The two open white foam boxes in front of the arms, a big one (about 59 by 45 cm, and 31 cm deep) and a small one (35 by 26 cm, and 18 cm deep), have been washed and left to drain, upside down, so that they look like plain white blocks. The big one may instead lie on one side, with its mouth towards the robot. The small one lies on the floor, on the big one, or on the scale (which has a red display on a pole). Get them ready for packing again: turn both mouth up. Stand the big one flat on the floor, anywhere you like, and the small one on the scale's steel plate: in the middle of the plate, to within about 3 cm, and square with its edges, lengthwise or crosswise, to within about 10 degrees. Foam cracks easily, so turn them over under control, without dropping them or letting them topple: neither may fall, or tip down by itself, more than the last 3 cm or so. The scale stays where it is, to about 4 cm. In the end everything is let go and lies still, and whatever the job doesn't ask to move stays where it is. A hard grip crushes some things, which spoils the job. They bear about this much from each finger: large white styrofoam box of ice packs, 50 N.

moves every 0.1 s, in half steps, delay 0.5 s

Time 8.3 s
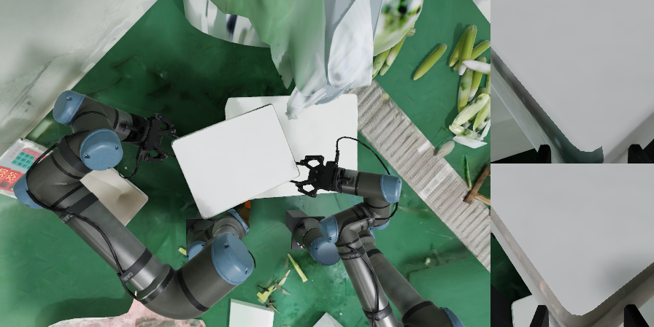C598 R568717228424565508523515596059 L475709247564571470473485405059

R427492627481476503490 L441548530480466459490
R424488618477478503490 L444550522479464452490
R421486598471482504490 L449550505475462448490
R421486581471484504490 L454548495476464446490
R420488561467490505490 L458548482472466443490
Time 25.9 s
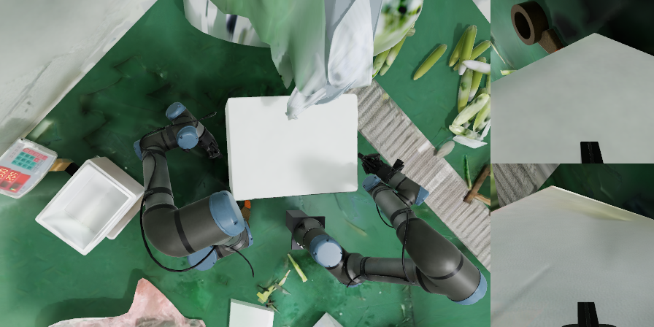C598 R676798235447567553504564423000 L514799231553561441496571570001

R488508502 L511504494
R494506501 L505502497
R494504499 L504500499
R494504499 L504500499
R494504499 L504500499
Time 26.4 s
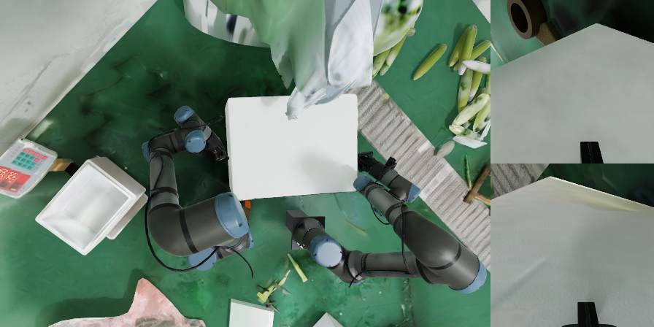C598 R671801237447566553504564423000 L520801229553561441496571570001

R494502499 L504500499
R494502497 L504500499
R494502497 L504500499
R494502497 L504500499
R494502499 L504500499
R494502499 L504500499
R494502499 L504500499
R494502499 L504500499
R496502497 L504498499500502498500
R497500495 L504498501
R502492484494504501500 L509488507496506499500
R508482475490508501500 L514480516490508499500
R518470462486512502500 L523468520484510500500
R523462455484512502500 L530462517482512499500
R529458452482512501500 L537458509482510499500
R533458452480510501500 L542456504480510499500
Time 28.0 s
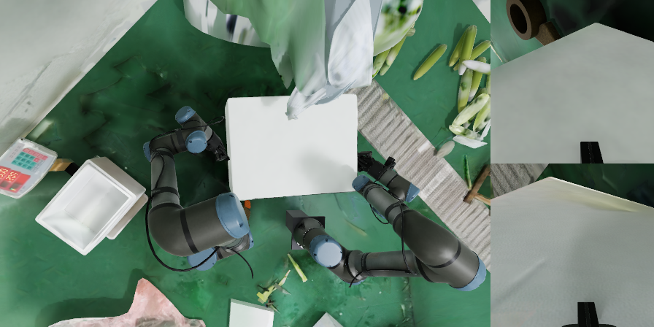C598 R670801237448567553504564423000 L521801228553561441497571570001

R536460459479506503500 L545458497480506499500
R539460465480504501500 L548458493480506501500
R540460478480502501500 L546460489480502501500
R541460484480502501500 L548460491478500501500
R542460500477500503500 L549460497476498500500
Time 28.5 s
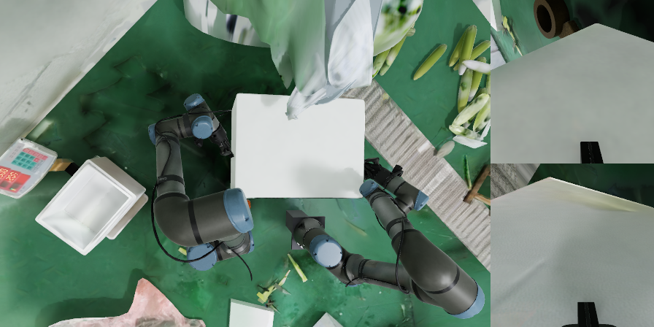C598 R676794228452573549496554416000 L526794232547553430502579561001

R543460512475498502500 L550458505476498500500
R542460532473496502500 L548458515476496500500
R540462544473494502500 L547460521474496500500
R539468550473494502500 L545464525473494502500
R537470548473494502500 L545466523473496502500
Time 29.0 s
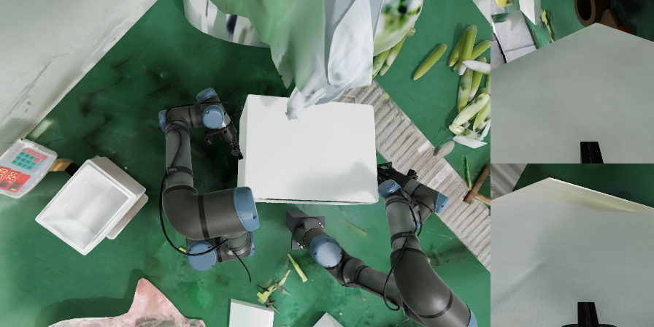C598 R685785222453580537493539408000 L535784230545541420503588547001

R538472542471496502500 L546468517471494502500
R541472538469496502500 L549470513470494500500
R546476533467496503500 L553474510466494499500
R548480529465496503500 L555476508466496499500
R546486519463496503500 L554482504464498501500
